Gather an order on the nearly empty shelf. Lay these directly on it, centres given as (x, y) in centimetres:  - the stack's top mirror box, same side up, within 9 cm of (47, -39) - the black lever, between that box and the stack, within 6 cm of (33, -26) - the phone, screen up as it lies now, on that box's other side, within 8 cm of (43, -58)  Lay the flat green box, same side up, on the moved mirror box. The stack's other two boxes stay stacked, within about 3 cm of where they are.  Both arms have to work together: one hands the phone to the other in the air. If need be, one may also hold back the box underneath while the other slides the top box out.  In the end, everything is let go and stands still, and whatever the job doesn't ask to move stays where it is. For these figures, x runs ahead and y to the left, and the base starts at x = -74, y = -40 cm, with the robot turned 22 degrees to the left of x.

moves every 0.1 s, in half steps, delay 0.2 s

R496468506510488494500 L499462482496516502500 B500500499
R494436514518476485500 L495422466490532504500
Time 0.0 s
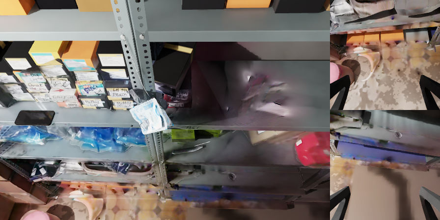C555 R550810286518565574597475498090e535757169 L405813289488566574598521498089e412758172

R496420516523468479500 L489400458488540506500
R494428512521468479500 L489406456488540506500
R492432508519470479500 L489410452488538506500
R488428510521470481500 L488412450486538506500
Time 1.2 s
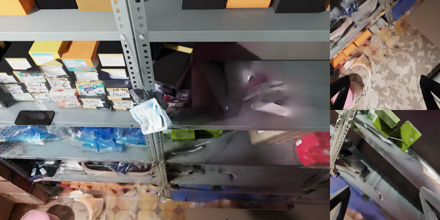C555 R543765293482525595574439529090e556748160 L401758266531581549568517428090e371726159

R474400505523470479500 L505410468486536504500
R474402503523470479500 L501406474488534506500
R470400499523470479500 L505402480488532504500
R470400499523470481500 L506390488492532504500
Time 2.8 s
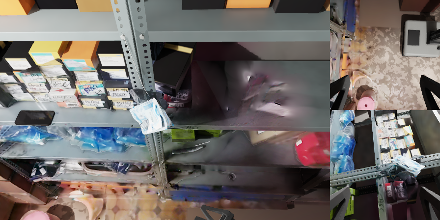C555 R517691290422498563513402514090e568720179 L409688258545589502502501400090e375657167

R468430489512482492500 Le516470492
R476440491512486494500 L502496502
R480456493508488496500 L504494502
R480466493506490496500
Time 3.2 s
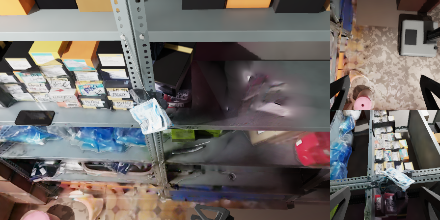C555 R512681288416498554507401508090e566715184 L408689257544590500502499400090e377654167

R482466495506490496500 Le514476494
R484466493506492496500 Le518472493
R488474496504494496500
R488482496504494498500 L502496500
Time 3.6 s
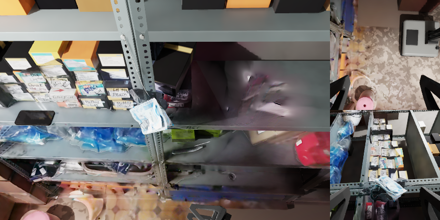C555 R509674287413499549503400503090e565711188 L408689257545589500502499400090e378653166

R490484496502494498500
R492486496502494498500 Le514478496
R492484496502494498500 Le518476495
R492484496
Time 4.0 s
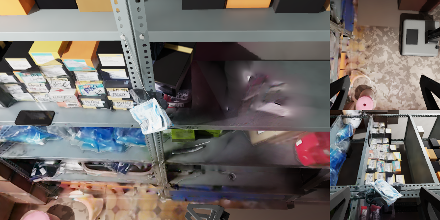C555 R507671286411500546501400501090e564708190 L408689257544590500502500400090e379651166

R492490496502496498500
R496496498
hold
hold
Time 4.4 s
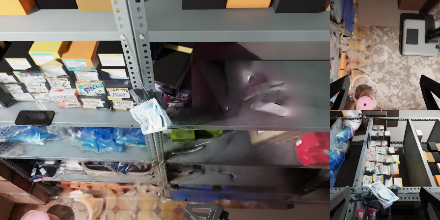C555 R506668286410500544500400499090e563706192 L409688257544590500502500400090e380649166

hold
hold
hold
hold
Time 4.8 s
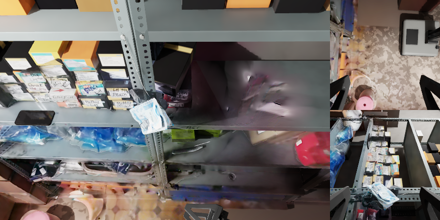C555 R506668286410500544500400500090e563706192 L408689257544590500502500400090e381648166

B505500500
B510499499
B514499499
B518498499
B519498499
B519498499
B519498499
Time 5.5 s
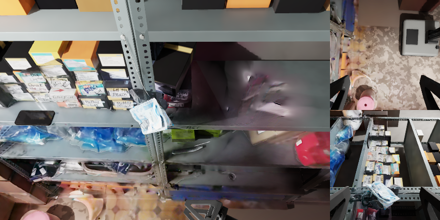C555 R506668289410500544499400500090e563706195 L409689260544590500502500400090e381648169

B519498499
B519497499
B520497499
B520497499
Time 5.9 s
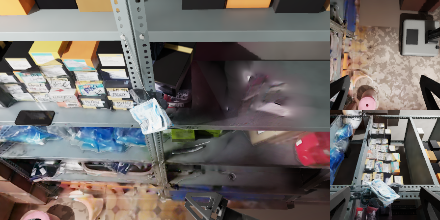C555 R507668294410500544500400500090e564706199 L409689265544590500501500400090e382648174

B520498499
B519498499
B519498499
B519498499
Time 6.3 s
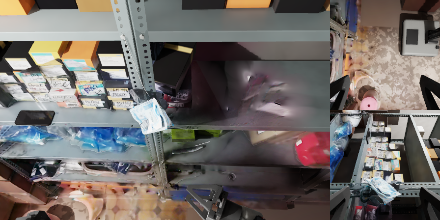C555 R508668298410500544500400500090e564706204 L410689269544590500501500400090e382648178

B519497499
B519497499
B519497499
B519498499
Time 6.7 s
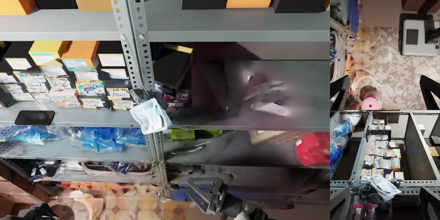C555 R509668303410500544500400500090e565706208 L411689274544590500501500400090e383648183

B519498499
B519498499
B519498499
B520498499
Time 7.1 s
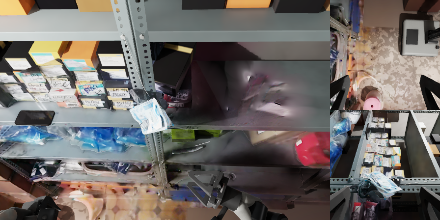C555 R510668308410500544500400500090e566706213 L412689280544590500501500400090e384648189

B520497499
B520497499
B519497499
B519498499
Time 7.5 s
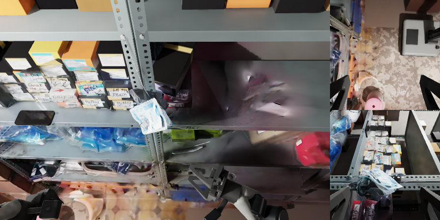C555 R511668312410500544500400500090e566706218 L413689284544590500501500400090e384648193

B519498499
B519498499
B519498499
B519498499
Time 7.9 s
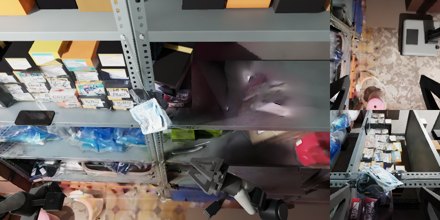C555 R512668317410500544500400500090e567706223 L414689290544590500501500400090e385648198

B519497498
B519497499
B520497499
B520498499
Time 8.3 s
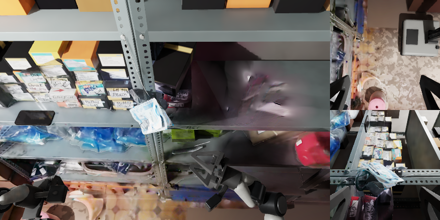C555 R512668322411500545500400500090e568706227 L414689294544590500500500400090e386648203

B520498499
B519498499
B519498499
B519498499
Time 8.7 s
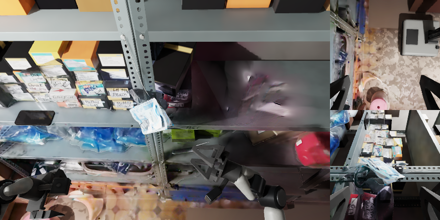C555 R513668327411500545500400500090e569706232 L415689299544590500500500400090e386648208

B519497498
B519497499
B519497499
B519498499
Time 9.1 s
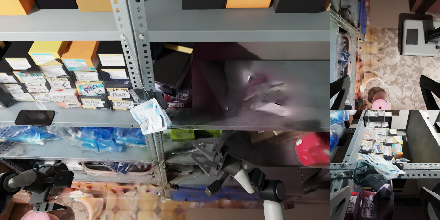C555 R514668331411500545500400500090e569706237 L416689304544590500500500400090e387648213

B520498499
B520498499
B520498499
B519497499
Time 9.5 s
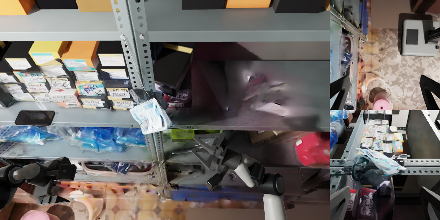C555 R515668336411500545500400500090e570706241 L417689309544590500500500400090e388648218

B519497499
B519497499
B519498499
B519498499
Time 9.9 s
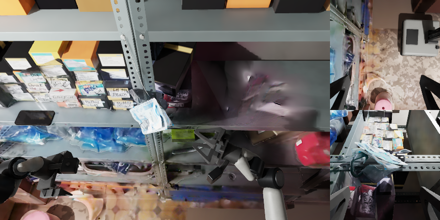C555 R516668341411500545500400500090e571706246 L418689314544590500500500400090e389648223

B519498499
B519498499
B520498498
B520498499
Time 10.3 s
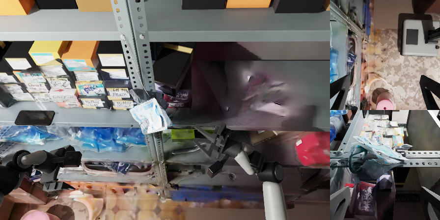C555 R517668346411500545500400500090e572706250 L419689319544590499499500400090e389648228

B520497499
B519497499
B519497499
B519498499
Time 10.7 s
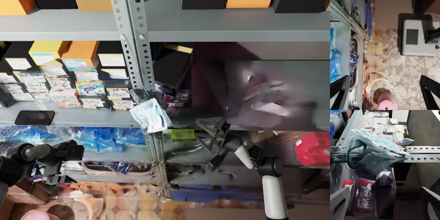C555 R518668350411500546500400500090e572706255 L420689324544590499499500400090e390648233

B519498499
B519498499
B519498499
B519498499
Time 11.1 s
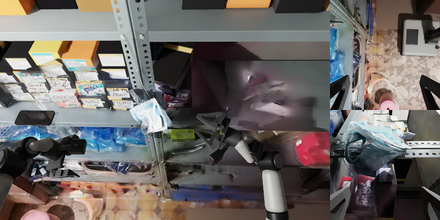C555 R519668355411500546500400500090e573706260 L421689329544590499499500400090e391648238

B519497499
B520497499
B520497499
B520498499
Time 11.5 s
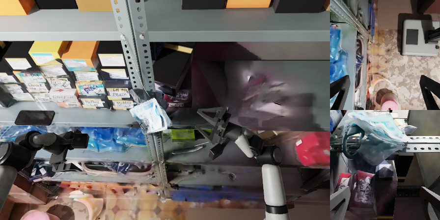C555 R520668360411500546500400500090e574706264 L422689334544590499499500400090e391648243

B519498498
B519498498
B519498499
B519498499
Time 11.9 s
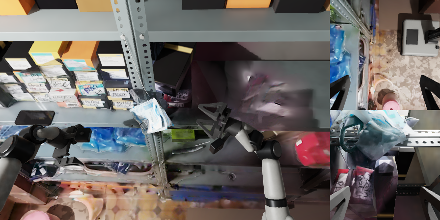C555 R521668365411500546500400500090e575706269 L423689339544590499499500400090e392648248

B519498499
B519497499
B519497499
B519497499
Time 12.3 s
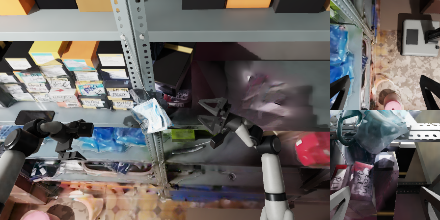C555 R522668369411500546500400500090e576706273 L423689343544590499499500400090e393648253

B520498499
B520498499
B515498499
B510499499
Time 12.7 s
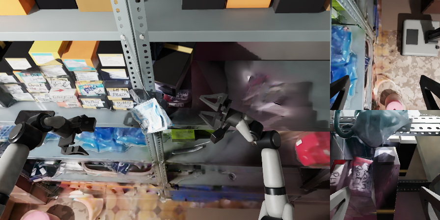C555 R523668374411500546500400500090e576706278 L425689348544590499498500400090e394648258

hold
hold
hold
hold
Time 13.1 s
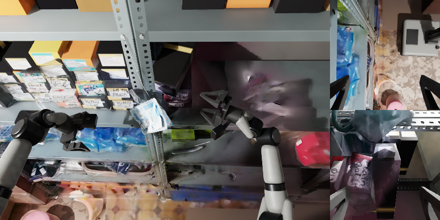C555 R524668376411500547500400500090e577706281 L425689351544590499498500400090e394648261

R477498518
R452496537
R437498546
R437494544
R447494540
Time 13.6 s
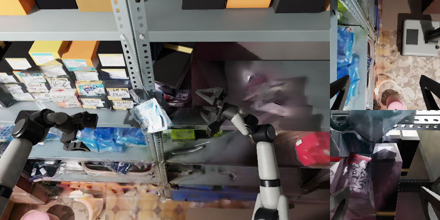C555 R519668381411501546499400500090e573706285 L425689351544590499498500400090e394648261

R452492533
R464494527
R469496520
R475496516
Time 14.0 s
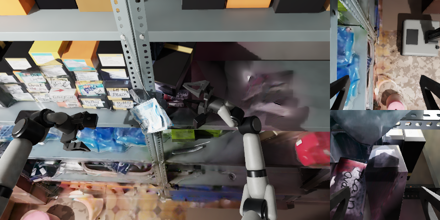C555 R509668388411501546499400500090e565704291 L425689351544590499498500400090e394648261

R479498515
R483500513
R485500511
R485500509
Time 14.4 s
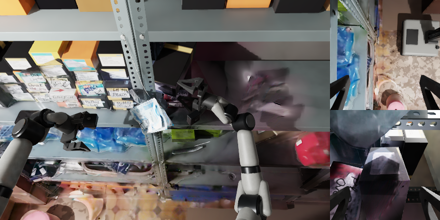C555 R505667390411501546499400500090e562703294 L425689351544590499498500400090e394648261

R491500509
R491500509
R489500509
R490500507500500502460
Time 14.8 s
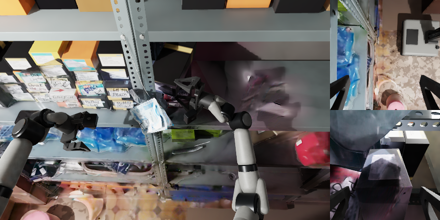C555 R502667392411501546499400500090e560703295 L425689351544590499498500400090e394648261

R494500504500500502460
R500500504500502502460
R500500502500502502460
R500502502500502502460
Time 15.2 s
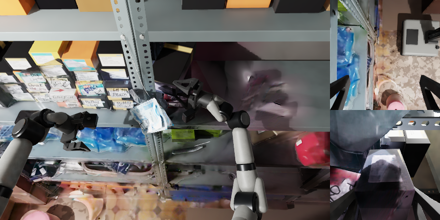C555 R501667393411500546500400500066e559702296 L425689351544590499498500400090e394648261

R500498500502500500460
hold
hold
hold
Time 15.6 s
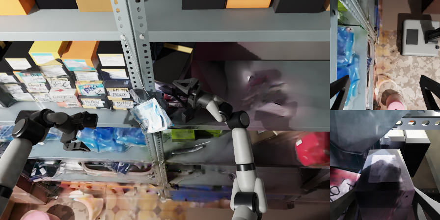C555 R501667393411500546500400500066e559702296 L425689351544590499498500400090e394648261

hold
R510496495
R519494491500496500490
R529494488500494500490
R535494488500492500490
R541494491500492500490
R544494493500492500490
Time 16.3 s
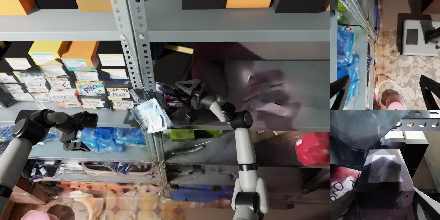C555 R504667391410500543500400500066e560701296 L425689351544590499498500400090e394648261

R540494493500492500490
R532496492500492500490
R516496495
R506498498
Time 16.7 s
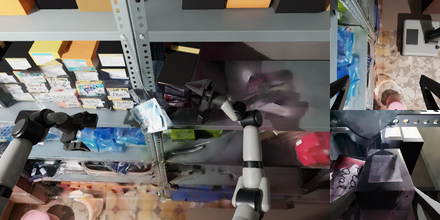C555 R512667390408500539500400500066e559696297 L425689351544590499498500400090e394648261

R502502498
R502502498500498500525
R502502498500498500525
R500502498500500500523
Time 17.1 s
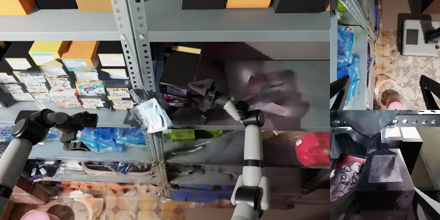C555 R514667390407500537500400500067e558694297 L425689351544590499498500400090e394648261

R500500498500500500505
hold
R504506502
hold
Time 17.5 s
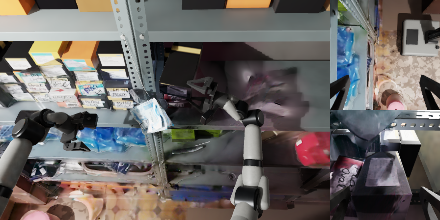C555 R513667389407499537500400499089e558694297 L425689351544590499498500400090e394648261

R506500500498514498500
R504502500498518500500
R507512491502526498500
R506518500498534500500
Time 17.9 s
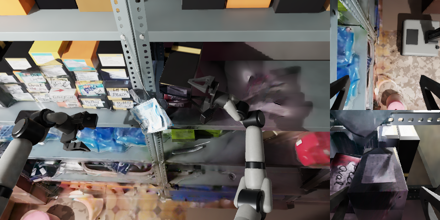C555 R514665389409499541501400499089e562697295 L425689351544590499498500400090e394648261

R500516496500536498500
R494514502500530498500
R492512507500524498500
R492508507500518498500
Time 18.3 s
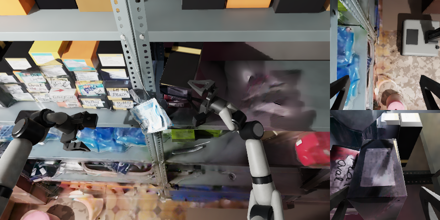C555 R514665388420499560501400499089e572706286 L425689351544590499498500400090e394648261

R488506503500510498500
R490506507
R494504504500502500460
R496502502502502500460
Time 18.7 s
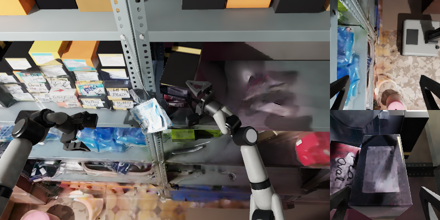C555 R512666390427500568500400500089e573709284 L425689351544590499498500400090e394648261

R498500500502502500460
R496498500502500500460
R496498500502500500460
R496498500502500500460
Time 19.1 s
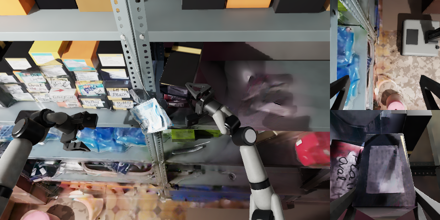C555 R512667390428500569500400500066e573709284 L425689351544590499498500400090e394648261

hold
hold
hold
hold
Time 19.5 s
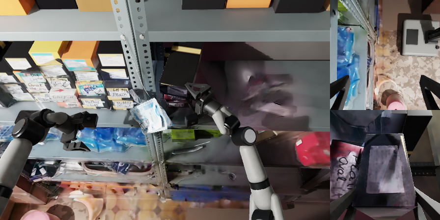C555 R512667390428500569500400500066e573709284 L425689351544590499498500400090e394648261

hold
R502480500
R504460498
R510446497
R518438495
R546450493502502502490
R566472492
R560488496
